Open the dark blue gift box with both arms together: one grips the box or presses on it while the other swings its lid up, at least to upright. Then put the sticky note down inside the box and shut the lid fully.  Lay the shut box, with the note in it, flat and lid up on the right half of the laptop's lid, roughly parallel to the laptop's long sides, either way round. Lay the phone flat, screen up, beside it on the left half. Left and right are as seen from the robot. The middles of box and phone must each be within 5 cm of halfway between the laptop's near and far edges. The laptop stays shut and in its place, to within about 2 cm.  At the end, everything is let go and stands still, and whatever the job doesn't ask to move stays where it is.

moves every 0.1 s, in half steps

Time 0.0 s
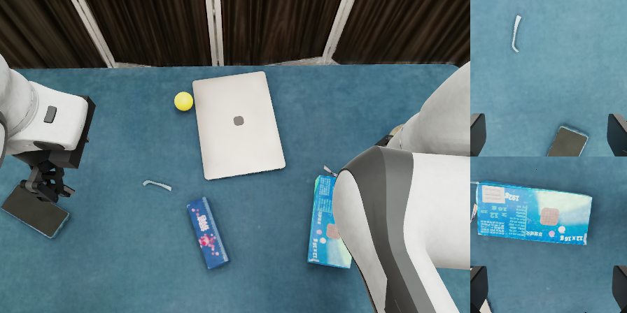C568 R557645291501600498491499400085e547558175 L435641305502600503489503401085e422558185

L503502501500502500500e500498504
L509510507496508498500e502490520
L518520515491516496500e507482543
L529532525487524494500e511472570
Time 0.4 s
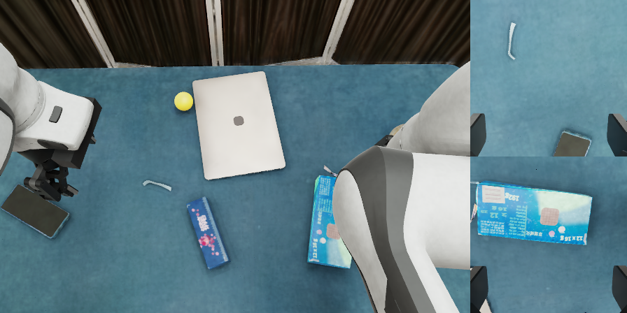C568 R557645291501600498491499400085e547558175 L437644306504600498481499402085e423557190

L537540531484532493500e514468587
L545550529482536490500e516472598
L551562531480540486500e518476610
L557570534480542482500e519482623
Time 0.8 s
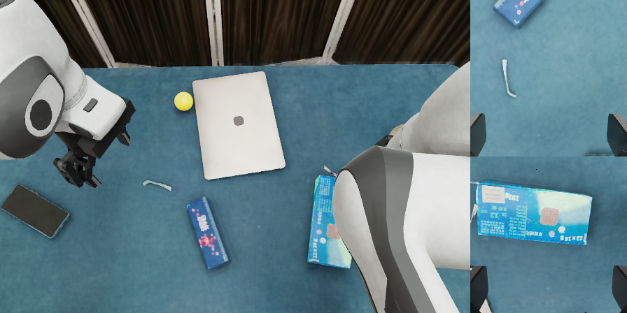C568 R557645291501600498491499400085e547558175 L446655311509598483454489412085e426552210

L559578533481542479500e521492629
L561584529480542474500e520502632
L563592521481542472500e519514630
L563594516483540471500e518524629
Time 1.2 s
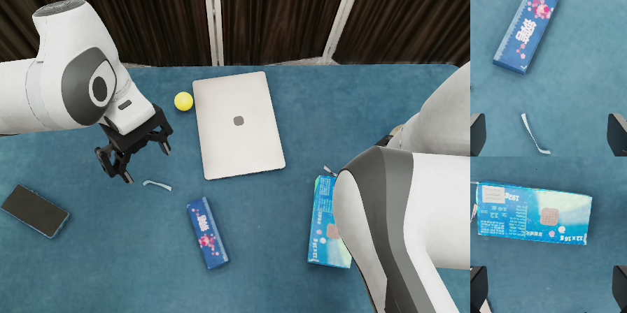C568 R557645291501600498491499400085e547558175 L459673315518592465427489433085e430553236

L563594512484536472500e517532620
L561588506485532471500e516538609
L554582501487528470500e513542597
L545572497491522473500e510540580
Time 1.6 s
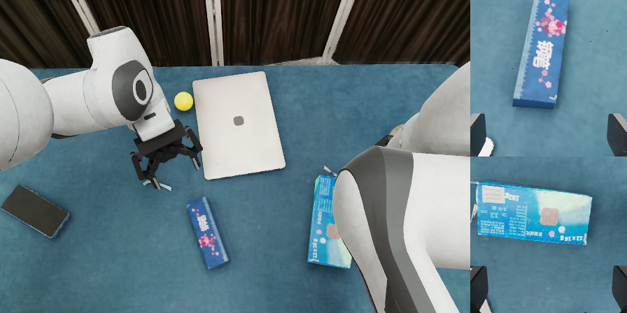C568 R557645291501600498491499400085e547558175 L470692315527583451412500452085e433560258

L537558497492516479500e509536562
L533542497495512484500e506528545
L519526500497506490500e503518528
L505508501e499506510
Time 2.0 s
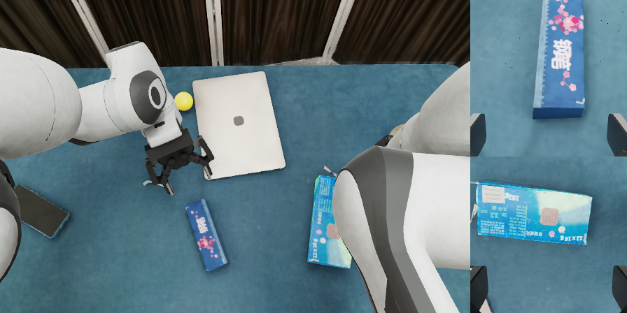C568 R557645291501600498491499400085e547558175 L475700315530579446409507459085e434565266

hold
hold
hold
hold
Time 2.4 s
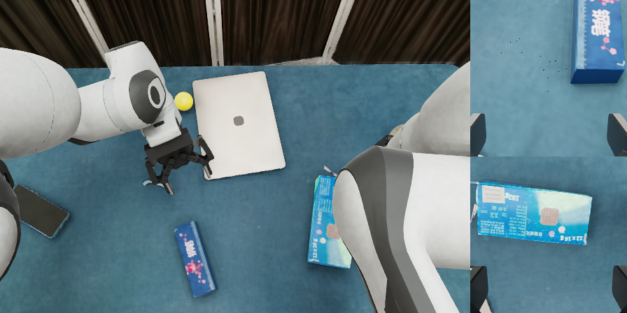C568 R557645291501600498491499400085e547558175 L475699315531579446409507459085e434565266

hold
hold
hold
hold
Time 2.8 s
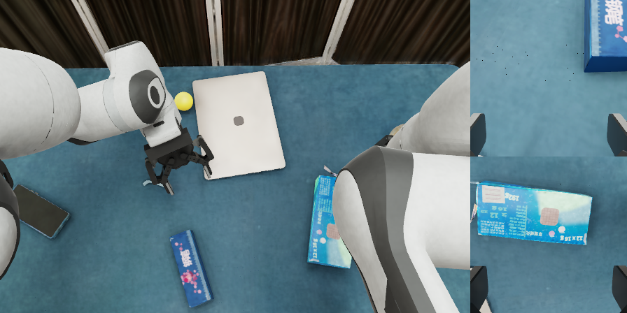C568 R557645291501600498491499400085e547558175 L475699315531579446409507458085e434565266

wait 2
L489502474500504500500
L478504450500508500500
L469504439500508500500
L473502453503506501500
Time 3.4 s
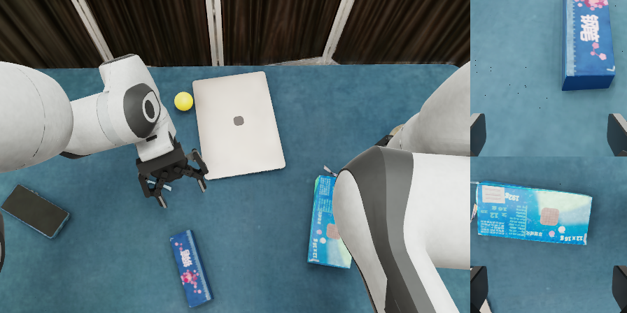C568 R557645291501600498491499400085e547558175 L471700306529578445408507462085e433562262

L480502466
L489504481
L491502484503502501500
L491502484502504499500
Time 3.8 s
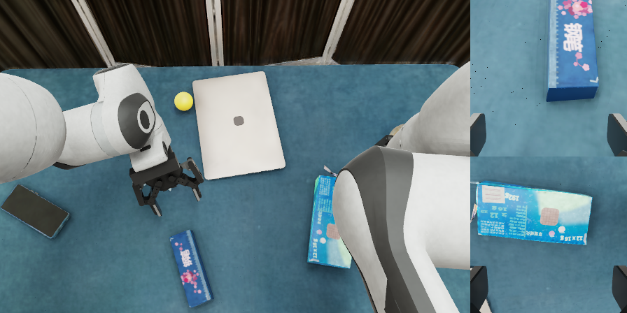C568 R557645291501600498491499400085e547558175 L469700301528579445407508464085e433561259

L490502478
L490502483
L493502488
L493502488501502502500
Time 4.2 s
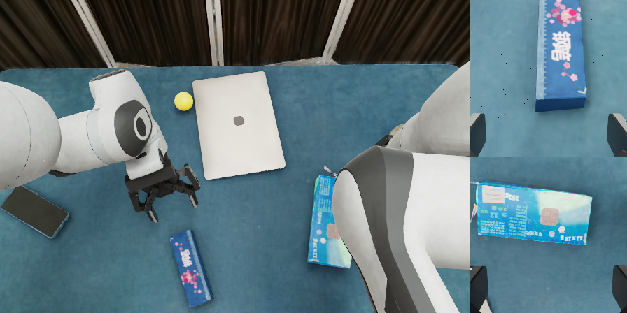C568 R557645291501600498491499400085e547558175 L467700298527578444407508465085e433559257

L493502488
L494502490
L496500493
hold
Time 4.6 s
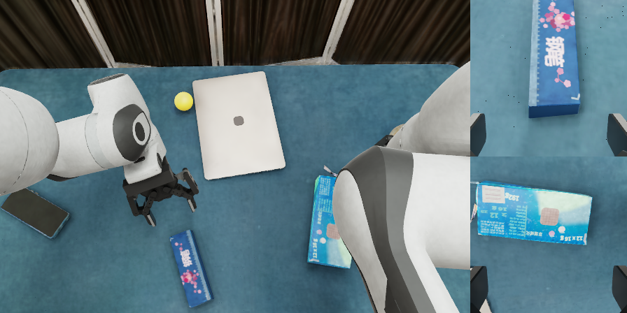C568 R557645291501600498491499400085e547558175 L467700296527579444406507466085e433559256

hold
hold
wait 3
L502526492500502500485
L503552482500502500485
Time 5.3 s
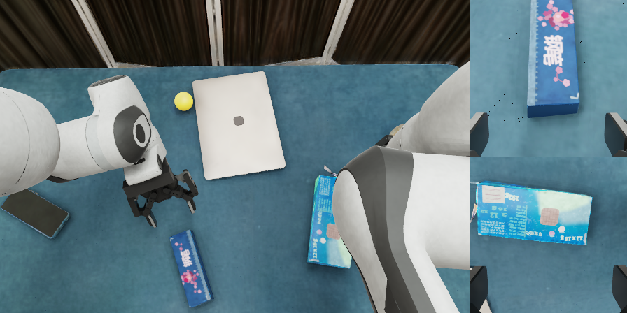C568 R557645291501600498491499400085e547558175 L467703295526579444406507467077e433560257

R476514498498502501489 L506572475500502500489
R450528497499506503489 L510570478
R433538497499506503492 L509544488
R439538499499506503500 L507528491
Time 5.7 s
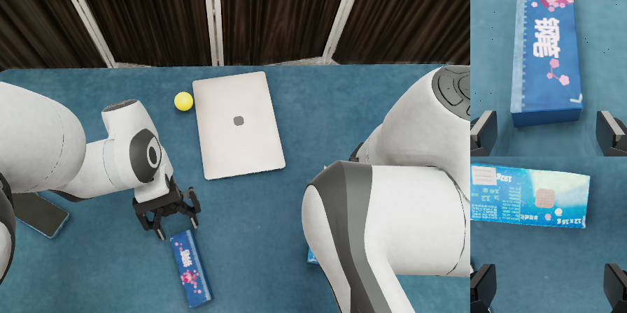C568 R547650290499600498488498401074e548558175 L468715291525579444406507467070e434564264

R442534497498508504500 L503512498500498500460
R439536499499508505500 L504506500499498498460
R436536498499506503500 L503504501499500498460
R441536498499506503500 L503502501500500500460
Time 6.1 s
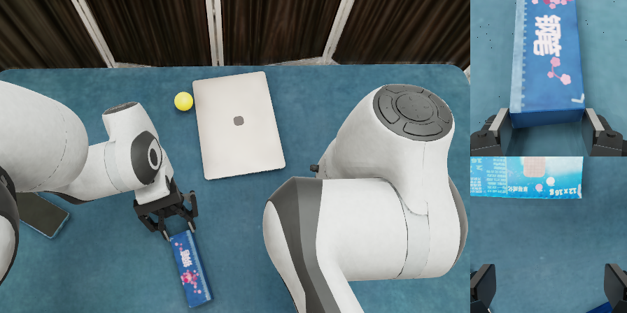C568 R535657290497600497483496402074e548557178 L468715290526579444406508467049e435564265

R441534498498508504500 L503502501500500500460
R439536499499508505500 L503502501500500500460
R439536499498506504500 L503502501500500500460
R438536497499506503500
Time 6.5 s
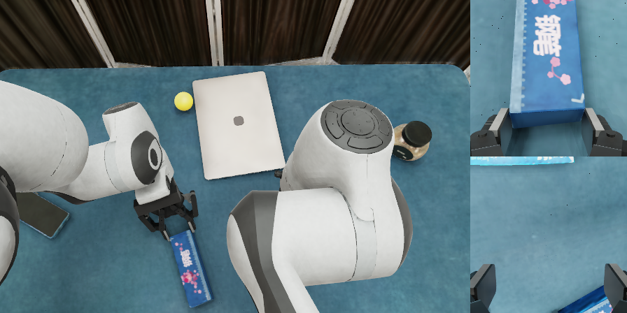C568 R523664289494600496478494403074e548555183 L468715290526579444406508467049e435564265

R439534499498506504500 L501484502
R439536499498508504500 L500466500
R438536497498508504500 L489458502501492502490
R439534499499506503500 L475462501501484502490
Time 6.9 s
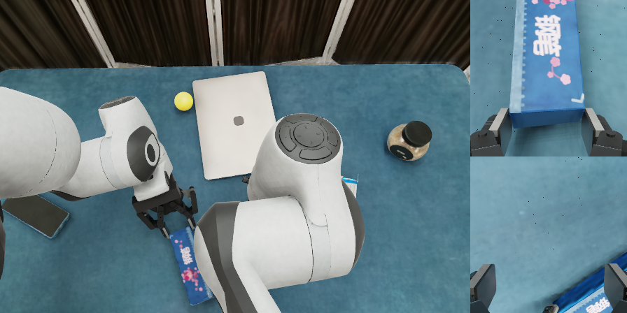C568 R511671288491599495474493404074e547553191 L468710291527580446407507464049e434562261

R438534497498506504500 L454484501504474502490
R438536497498506504500 L445494505504468502490
R437536500498506504500 L441496507504464502490
R439534499498508504500 L443494506503462501490
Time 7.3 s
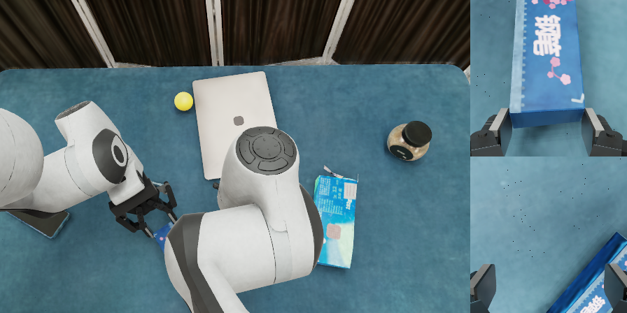C568 R498678287489599494469491405074e544551200 L457709293537581455418506443049e429559256

R438534497498508504500 L441496507503462498490
R438536497498506504500 L443496506502462499490
R436536498498506504500 L443496506501462497490
R437534500498508504500 L445494509500462496490
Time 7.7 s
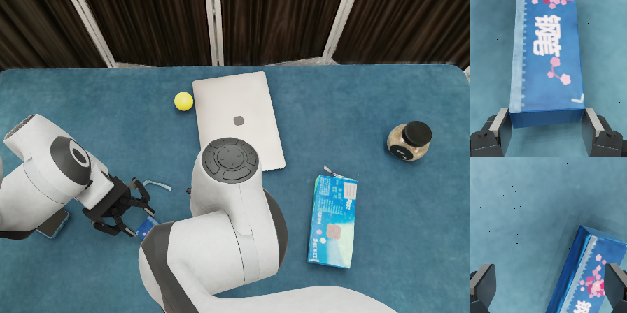C568 R486685286486599493465488407074e541551211 L445709295549581468438507422049e425558254

R437534500498508504500 L448496507499466494490
R438536497498506504500 L452498505498470492490
R438536497498506504500 L472512503497480495490
R439534499499506503500 L483528503498488497490
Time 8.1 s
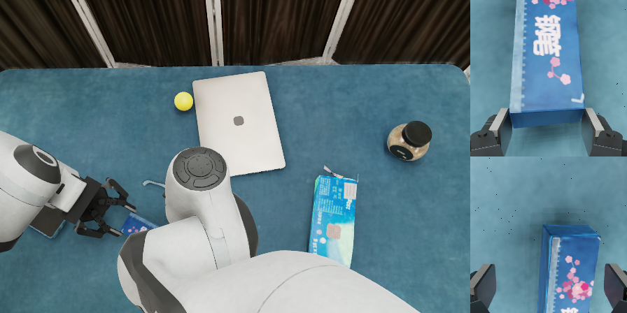C568 R473692286483598492461486409074e537553223 L436711296557579477454507411049e420558255

R444532500498506501500 L497526502
R452528498498506501500 L499514503
R465522500 L501500502
R480512502 L501498502
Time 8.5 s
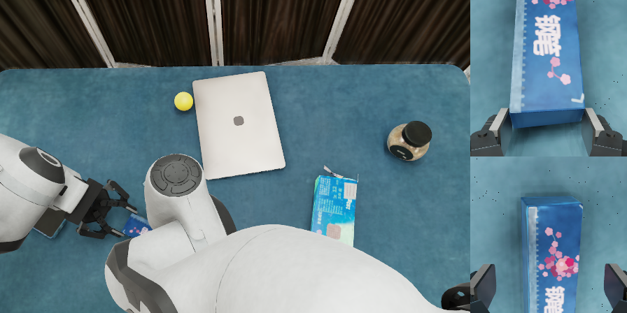C568 R465698285482598491458485410074e534556232 L436714296557579477455507411049e420560259

R481510500498502501500 L502502499
R482510501
R478514499 L500504500
R484512500499502503500
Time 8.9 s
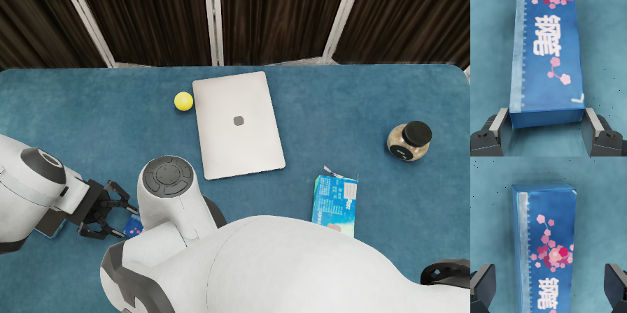C568 R461699285481598491458483411074e533557235 L436715296557579477455507411049e420561259

R487508501 L501500502
R487508501 L502500499
R484508500 L500502500
R487508501500502500500
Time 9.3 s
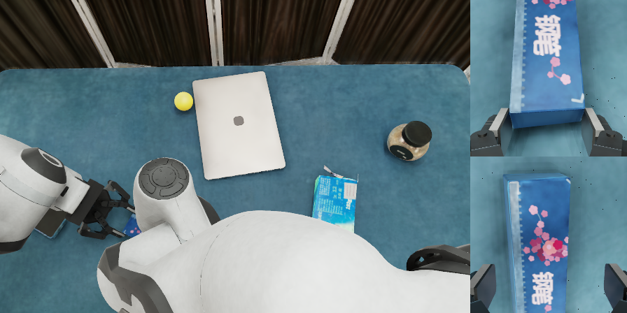C568 R459701285480598491457483411074e532558237 L436715296557579477455507411049e420561260

R494506501
R498504501
hold
hold
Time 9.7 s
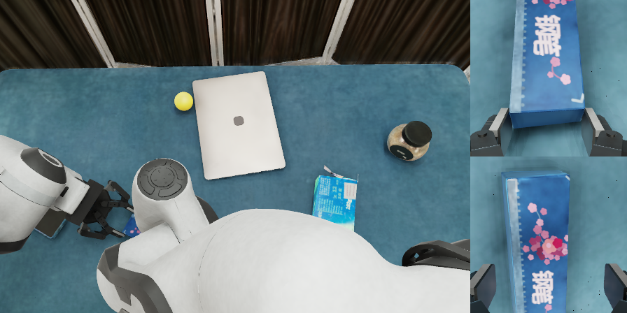C568 R458701285480598491456483412074e531558238 L436715296557579477455507411049e420561260

hold
hold
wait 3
R499520503
R499542505
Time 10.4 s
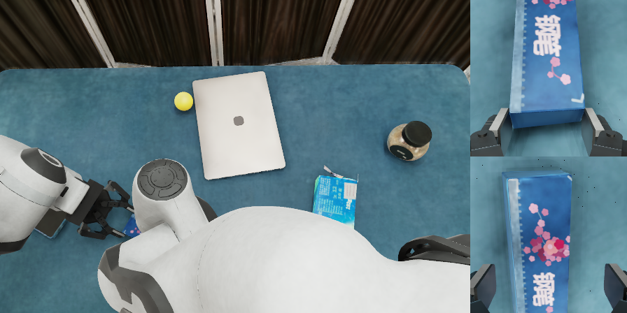C568 R458703285480598491456483412074e531559240 L436715296557579477455507411049e420561260

R500556507
R500550507
R499538505
R497536502
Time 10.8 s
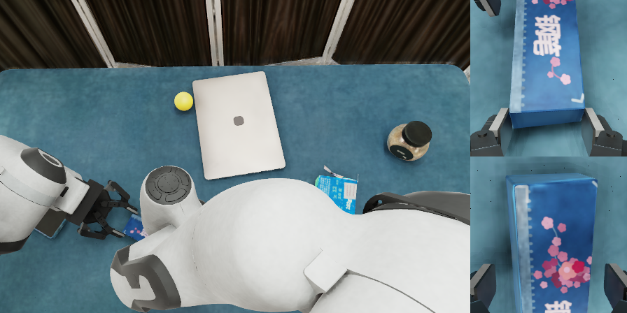C568 R458713286480598491456483412074e527564248 L436715296557579477455507411049e420561260

R501522506
R505508513
R508494518
R509496516
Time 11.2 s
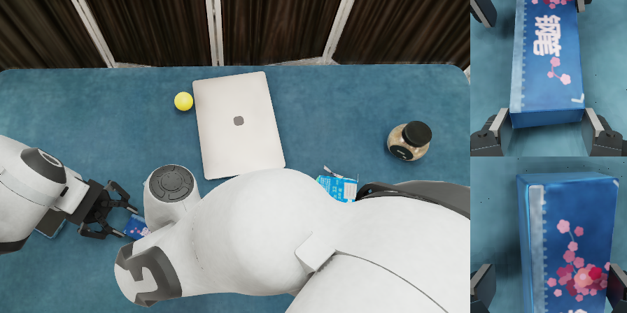C568 R459716288480598491456483412074e527566251 L436715296557579478455507411049e420561260

R507496508
R506496506
R506492506 L498502497
R506486506 L498502497
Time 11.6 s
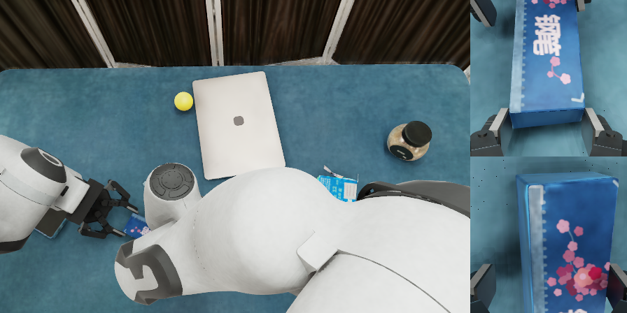C568 R459715289480598491456483412074e527566250 L436715297558579478456507411049e420561260

R506480506 L498502497
R506478506 L498502497
R506472506 L498502497
R506468506
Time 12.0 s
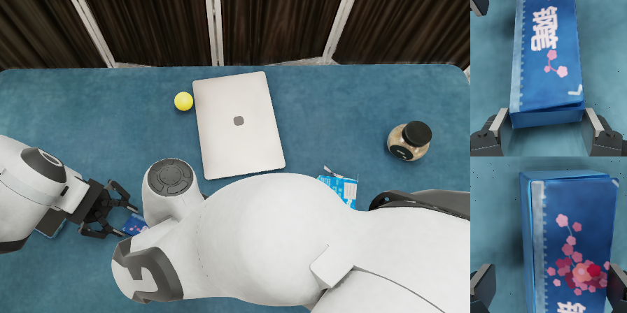C568 R459711289480598491456483412074e529564248 L436715297558579478455507411049e420561260

R512464516
R516464523
R520472534
R525478543
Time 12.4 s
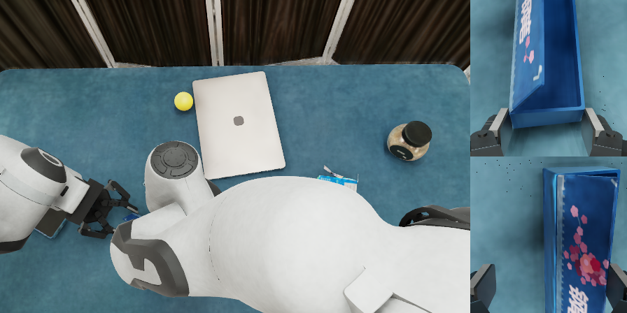C568 R462704295480598491456483412074e532561244 L436715297558579478455508411049e420561260

R526494545
R522502541
R513508530
R511510523
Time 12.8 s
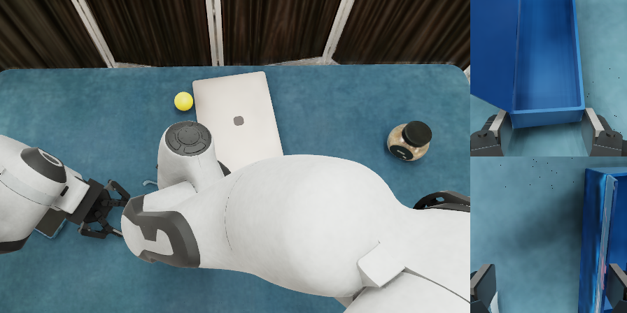C568 R466705303480598491456483412074e533562247 L436715297558579478455508411049e420561260

R507504512
R503500505
R491480480509500495500
R480462458517500490500
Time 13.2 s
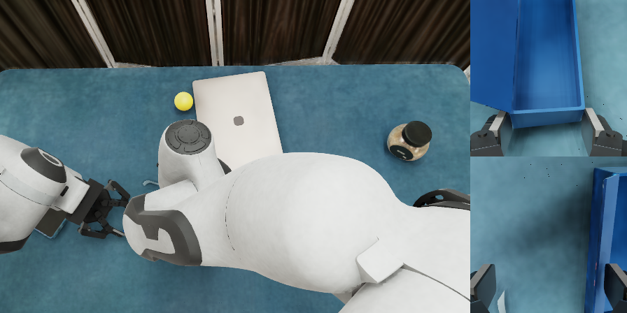C568 R466704302482598494456487411074e533562246 L436716297558579478455508411049e420561260

R474450441522500487500
R480452442522502490500
R496478477512502493500
R505496497
